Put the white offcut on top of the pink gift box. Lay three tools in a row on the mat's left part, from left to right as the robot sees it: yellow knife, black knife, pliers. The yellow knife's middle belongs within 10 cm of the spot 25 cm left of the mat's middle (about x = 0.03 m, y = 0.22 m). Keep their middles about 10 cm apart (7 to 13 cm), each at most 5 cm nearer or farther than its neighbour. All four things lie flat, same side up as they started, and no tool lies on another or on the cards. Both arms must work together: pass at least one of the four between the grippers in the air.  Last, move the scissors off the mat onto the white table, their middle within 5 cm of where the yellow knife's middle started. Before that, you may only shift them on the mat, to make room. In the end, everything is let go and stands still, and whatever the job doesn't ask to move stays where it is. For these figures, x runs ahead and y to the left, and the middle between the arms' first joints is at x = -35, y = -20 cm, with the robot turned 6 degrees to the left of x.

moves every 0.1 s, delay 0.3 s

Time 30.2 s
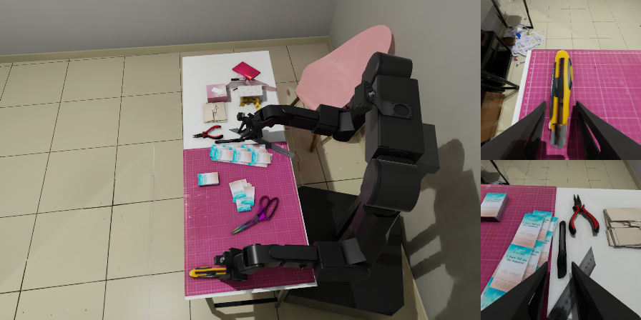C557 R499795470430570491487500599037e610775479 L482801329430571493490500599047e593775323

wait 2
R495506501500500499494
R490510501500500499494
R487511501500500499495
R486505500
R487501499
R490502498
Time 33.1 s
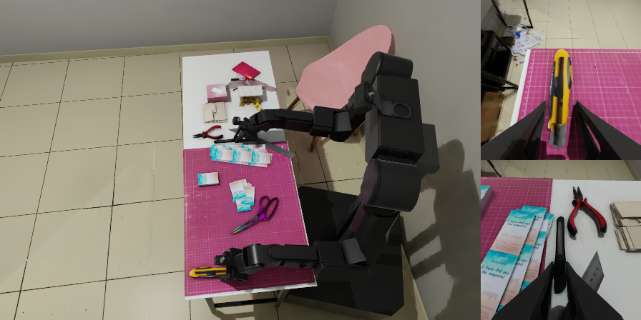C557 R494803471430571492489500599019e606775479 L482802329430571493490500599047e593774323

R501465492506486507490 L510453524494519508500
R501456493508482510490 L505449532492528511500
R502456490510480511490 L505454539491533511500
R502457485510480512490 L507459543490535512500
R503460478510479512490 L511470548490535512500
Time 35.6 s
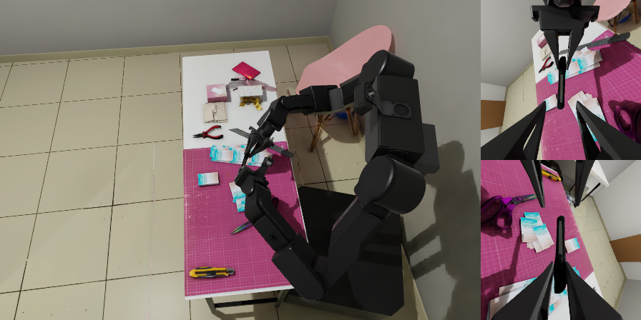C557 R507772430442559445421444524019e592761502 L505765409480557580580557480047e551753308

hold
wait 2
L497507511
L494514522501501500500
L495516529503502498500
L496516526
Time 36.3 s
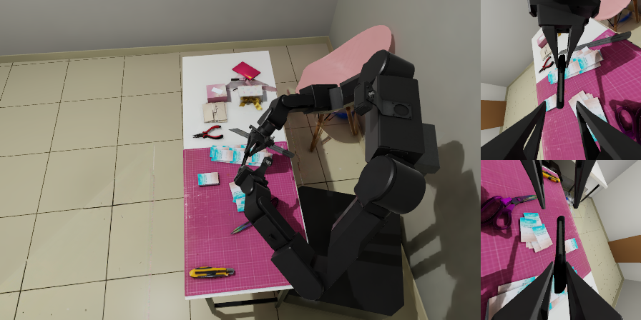C557 R507771431441559444421443523019e592760503 L504766409478558578579558479047e550754309

L496511514
L499506508
L500502503501500500460
L500500503501500500460
L502499502500500500466
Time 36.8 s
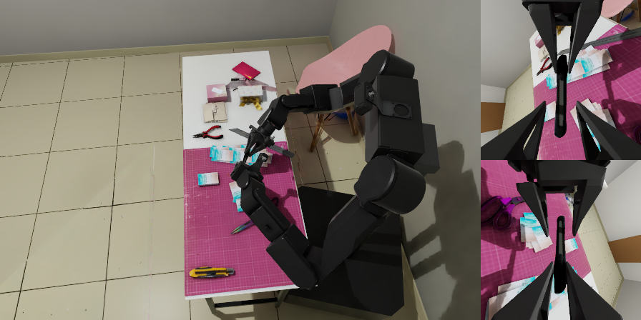C557 R507771431441559444421443523019e592760503 L502772418480557580579557479047e547756316

L502499502500500500483
L502498503501500500483
L502498503501500500483
L502499502
L501499502
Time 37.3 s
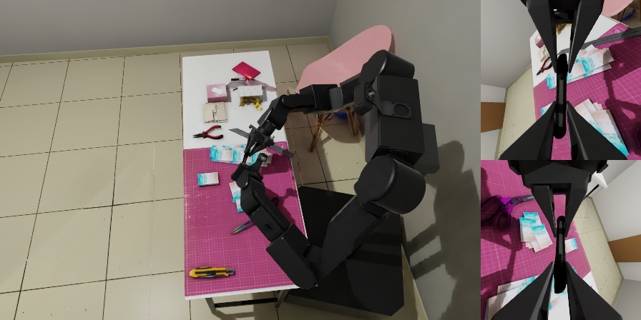C557 R507771431441559445421443523019e592760503 L501772419480556580579558479017e547757316

L501500501
L501500501
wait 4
R501500499500500500526
R501500499500500500526
R501500498500500500523
R500501499500500499505 L501502498
L501502497
L500502497
L500502497
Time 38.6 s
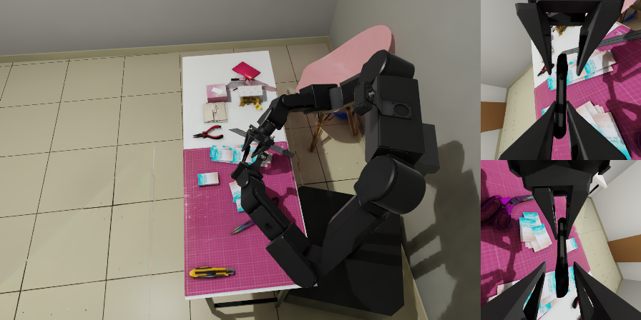C557 R507770431441559445421443523044e592760503 L501772420479555581579558480017e547757317

R502498501 L500502498
R504495503 L500501498
R507491514499502500500 L497502491500499499490
R510487523499504499500 L494503483
R498497541498512495540 L488505468501490497490
R486509547495519491540 L482506458503481495490
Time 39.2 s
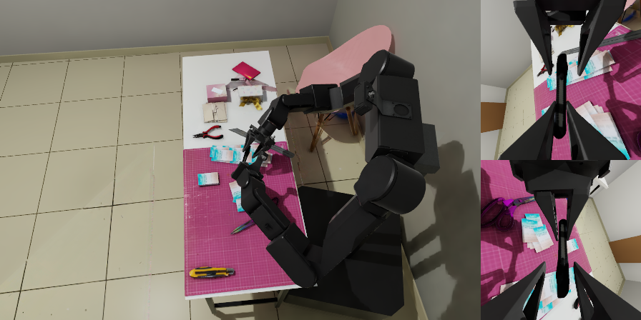C557 R508768430442558443421444523044e593760504 L502772420480555581579558480017e550757315

R471523552491525487536 L484508452506473492490
R461533556490529485517 L486508451507468490490
R457538557489531484507 L487506452508466490490
R457535549487530484500 L487504454509466490490
R459533547487529485500 L487504456510466490490
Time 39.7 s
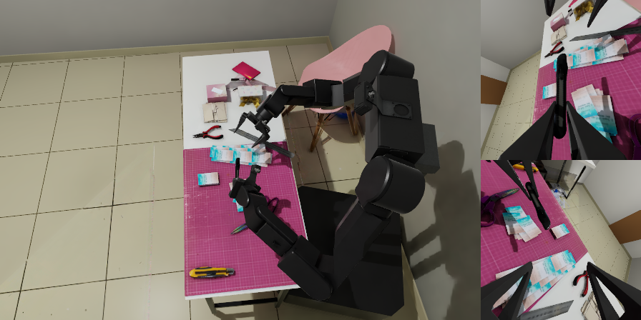C557 R499771452433562458427458554092e595760505 L495776400458553573586548514017e562760309

R458530548487530486500 L488504459510466490490
R468535541488529486500 L488510460510466490490
R476540532488527486500 L487513461511466491490
R487533519491519490500 L489520463510466490490
R492524512494512493500 L490526463509465489490
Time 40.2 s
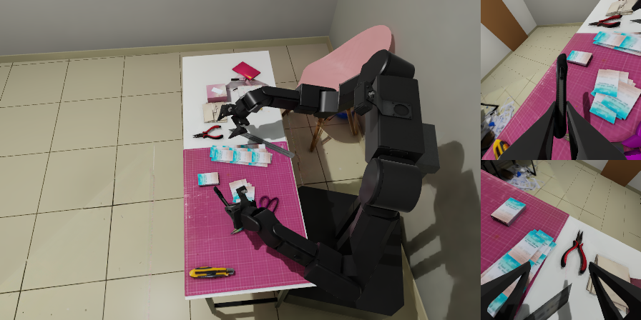C557 R480786475433571479459488590093e589763498 L487780375430556544566528570017e583768312

R497511509498506497500 L491531468510465489490
R497503506499503499500 L492534473510466488490
R498500503 L494534484509471489490
R498500503 L492528492508476493490
R498500502 L492518499505485496490
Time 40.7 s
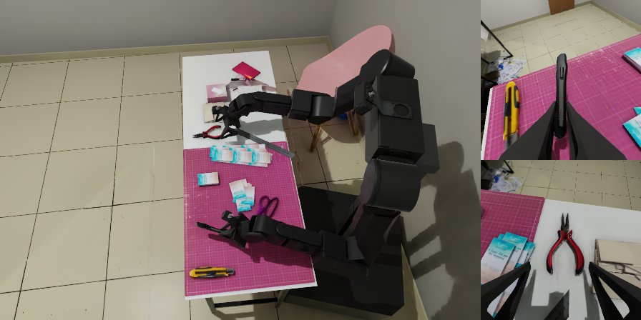C557 R476796480438576484475500597093e584764492 L484794355426567503509506599017e592776330

R498500502 L494515502503493498490
R499499501 L494507501501497500520
R499500501 L494503501501498500520
L494498503501499501518
L494497503e493500499
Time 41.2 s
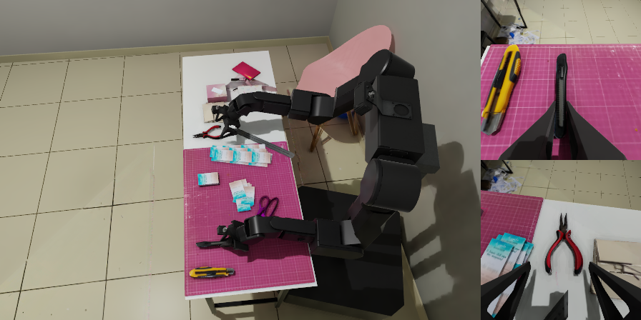C557 R476796480437576484476501597093e584764492 L483803354430571493491500600018e592779342

L494497503e493500499
L494497504
L495498502
L497499501
hold
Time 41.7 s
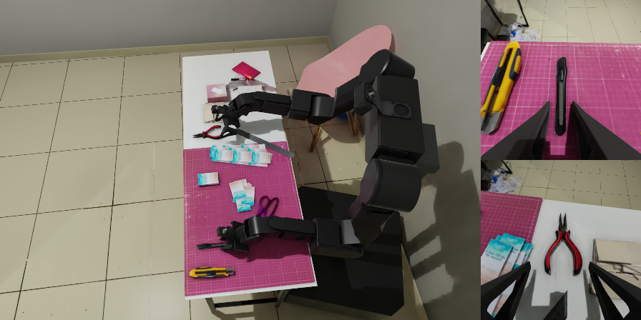C557 R476796480438576484476501597093e584764492 L482802354430571492489500599035e592779342

hold
hold
hold
hold
hold
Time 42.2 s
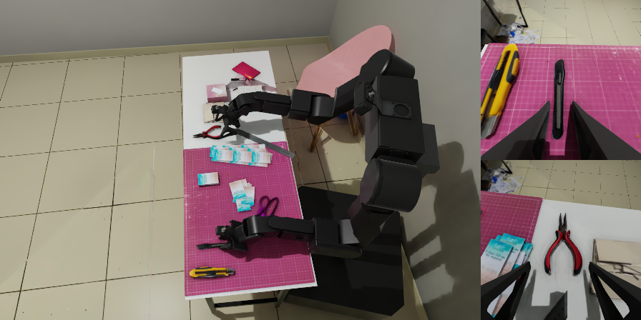C557 R476796480438576484476501597093e584764492 L482802354430571493490499599035e591779342

R496506500
R492510500501501499500
R493513499
R495512496
R498512496
R499512497
R498509497
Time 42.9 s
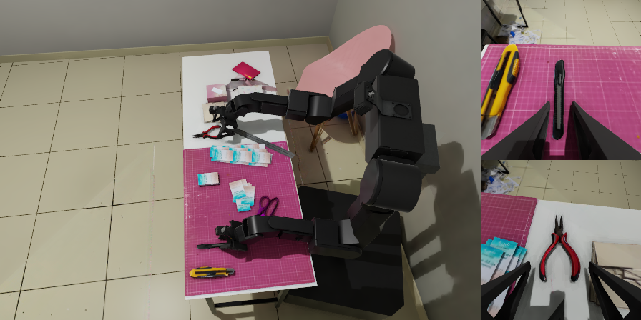C557 R473799481437577486478500598093e581763491 L482802354430571493489500599035e591779342

R499509497
R500509497
R502508497
R502505496501499499460
R502505496501499499460
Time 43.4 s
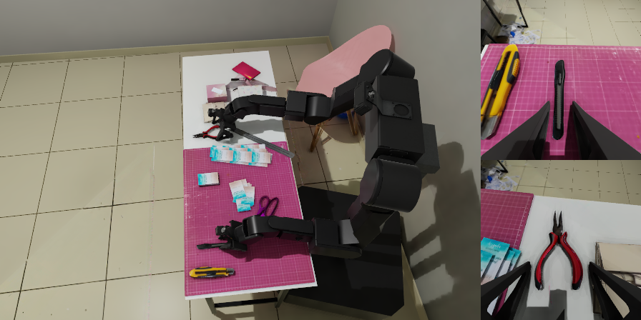C557 R472803482437577486479500598093e580763491 L482802354430571493489500599035e591779342

R502504498500499500460
R503505499500499499461
R503505499500500499466
R503504500500500499466
R503504499500499499466
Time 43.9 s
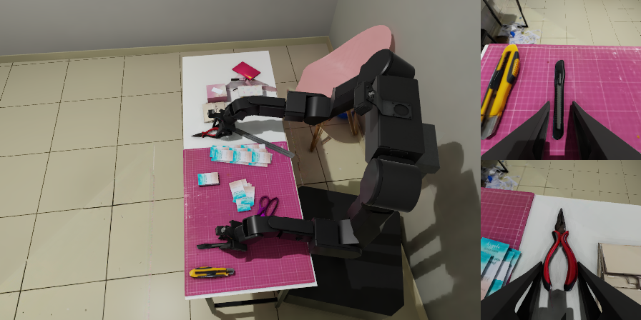C557 R472803481437576486478500598055e580763490 L482802354430571493489500599035e591779342

R503504499
R503504500
R503504500
R503504500
R503504500
R503504500
R503504500
R503504500
R503501500 L503493500
R503498500 L506487500
R504485497502496501490 L509471504498505502517
R505474494503493503490 L513461508497510504517
R507461491506488508490 L513457514494520507510
R513459491508484510490 L513461519492527508500
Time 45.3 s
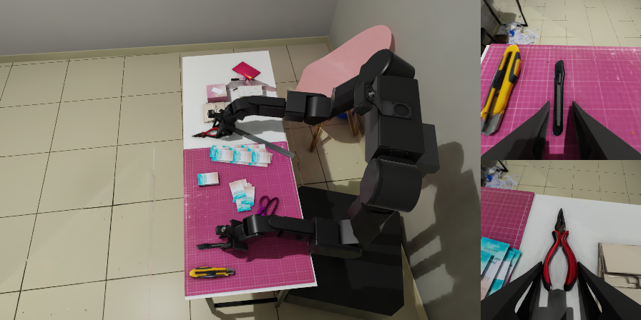C557 R472803480439578485476500597055e581763491 L483798355430571495492499600042e591778339

R522466484508482510490 L511464520490532510500
R525471477509481510490 L510465522490534511500
R528475470509480509490 L513474525489534510500
R528476468509481510490 L515479530489533510500
R528475470508481511490 L517484536490534510500
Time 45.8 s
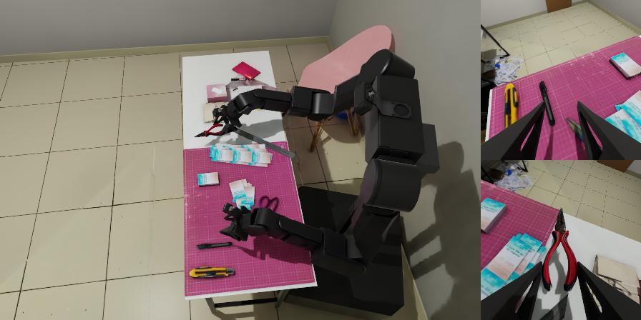C557 R479786469434571475449483584055e586762497 L486777367425560527544516588051e587773321

R530477470509480510490 L516483539491535511500
R531480470510481509490 L516485538490534511500
R530482469510481510490 L517487539490534510500
R532486465509480510490 L518488539490535510500
R533490466509480509490 L516488538490534510500
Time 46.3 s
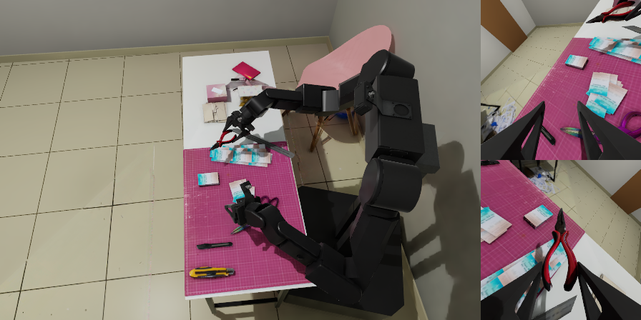C557 R490777454434566463430465562055e591761501 L494771384439556557579538548051e576763306

R532492467508481509490 L514491534491532509500
R531493469508482508490 L512492534491530509500
R525495477506487506490 L508495524493521507500
R518495485504491505490 L505496518496514504500
R511497495502496502490 L504501509498507502500
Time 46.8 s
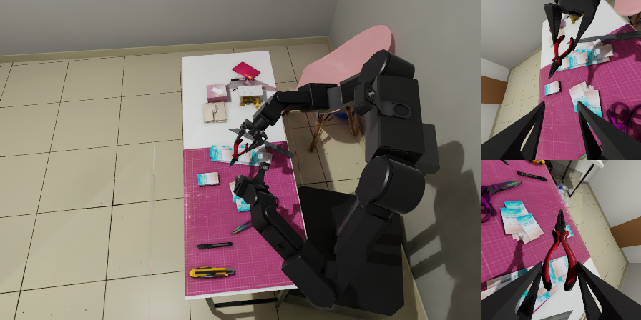C557 R503772436439562451421446530055e592760503 L503764403472559576583555488051e557754304

R507500500 L501501506
R505500503 L502500504
R505500503 L502501504
R504500503 L502500504
R504500502 L502500504
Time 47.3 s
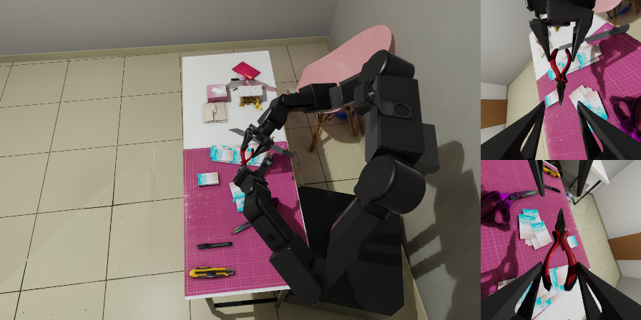C557 R507771432441561448421443523055e592759504 L504763407478561576578558476051e548750306

R504500502 L502501503
R503500501 L501501501
hold
hold
hold
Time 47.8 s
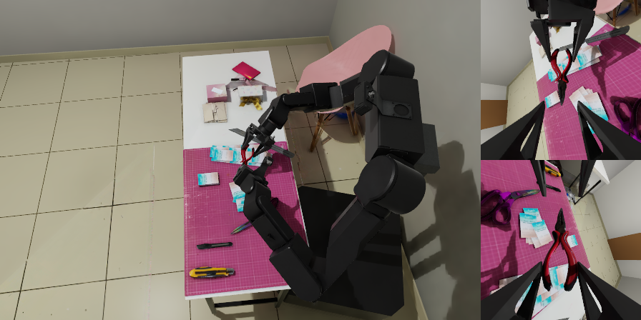C557 R508771433441561448421442522055e592759504 L504763407479560577578558476051e548751307

hold
L498509511
L495517522501500499500
L498521527502500497500
L497521523
L497514511
L500509505
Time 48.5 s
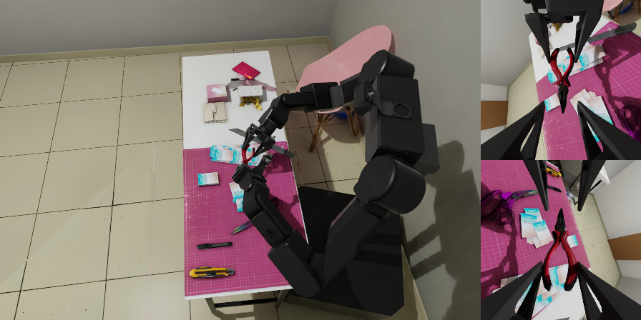C557 R508771433441561448421443522055e592759505 L503768414479560577578558476051e547753311

L499504500500500499460
L500503500500500499460
L500502500500500499462
L500500500500500500482
L500501500500500500482
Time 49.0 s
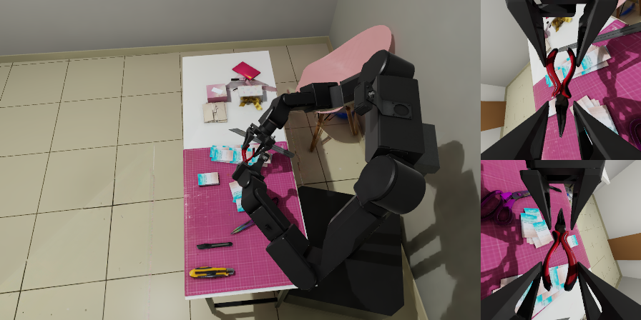C557 R508771433441561448421442522055e592759505 L502772417479560577578557477019e547756315

L500501500500500500482
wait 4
R500500499500500500526
R500500499500500500526
R500500499500500500524
R500500499500500500505
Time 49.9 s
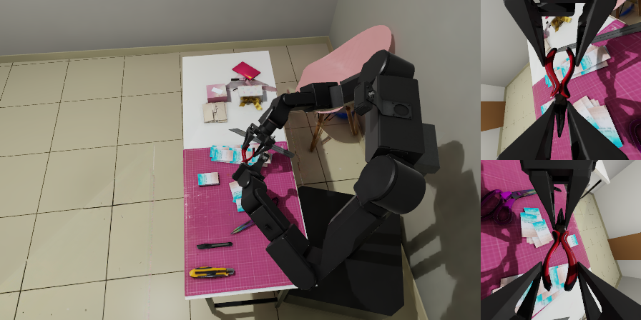C557 R508771433441561448421443522056e593759505 L502772417479560577579557477018e547756315

hold
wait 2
R502497501
R504495504 L500499499
R511490510 L497500492500499499490
R516486518501502499500 L495501485500498499490
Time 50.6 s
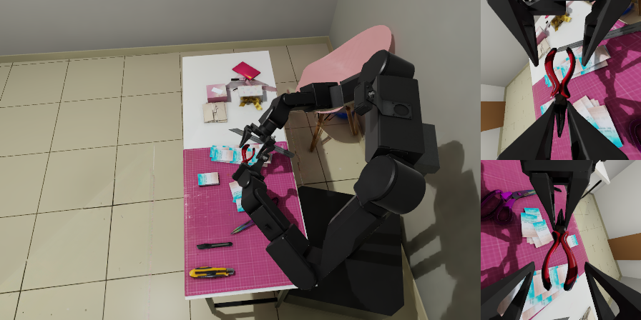C557 R508770432441561448421443522079e593759505 L502772417479560577578557476018e547755315

R516487517502504498479 L489504473502489497490
R514490509502504497479 L485507465504481495490
R512496498501505495489 L489512464506473491490
R510501496501506493500 L489510468508468490490
R510503491500505492500 L490508471510467491490
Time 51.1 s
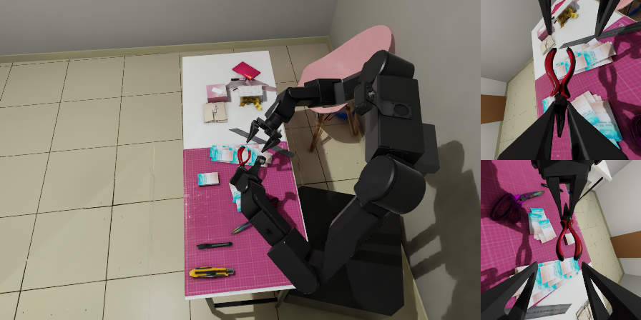C557 R515766436443564449419446524056e596758508 L497773410471558576583555490018e553757312

R510503486500504493500 L492506477512467490490
R511503484500504493500 L493507480512467490490
R511503485500504492500 L492510480511466491490
R510503485499504492500 L493516482510466491490
R510502485500504493500 L495521485511467490490
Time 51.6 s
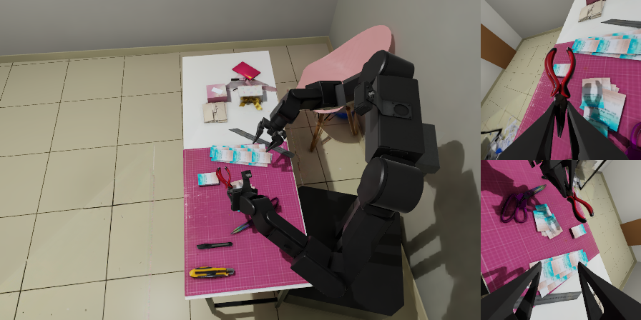C557 R520767435447575460415458533057e596760505 L488779391436557552576535555018e575768317

R511503485500504493500e492501496 L496525487511466490490
R511503484499504493500e490498499 L495529486511466489490
R511503489501503493500 L499531491512466488490
R507499493502504493500 L499530491510466488490
R506498489501505494500e484495499 L501527499510472490490
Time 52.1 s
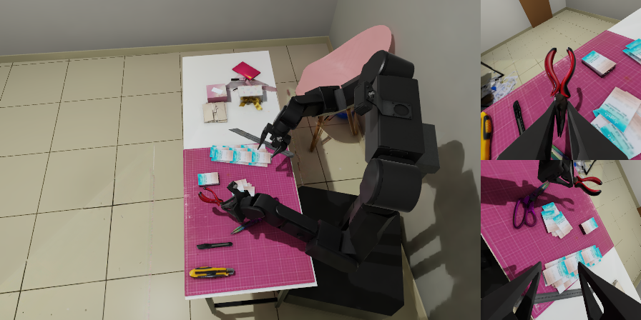C557 R526770429455581463414470541057e594762502 L484787383423560521536515592018e587777336

R506497483499504494500e481493500 L498524501507477492490e492500530
R507498489502502495500 L495515501504487496490e486499507
R506499493502504494500 L493509504501497499490
R506500489501505494500e468476513 L497506500500499500520
R506498490503503495500e461469517 L497503499500499500520
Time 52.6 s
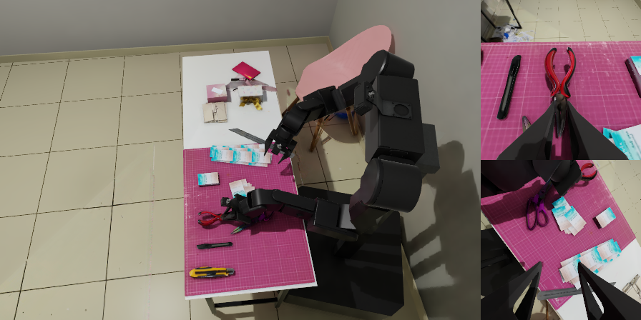C557 R531772426465589470415484551057e587759502 L485801380430571493490500600018e591780356

R506500499504503494500 L498495501500500501518e489499484
R508502495503503493500 L499492502e488499481
R507502494503504494500e466473505 L501477499498503502500
R506501495504504495500e465471503 L505465497
R499505488504504496500 L507455483501502504500
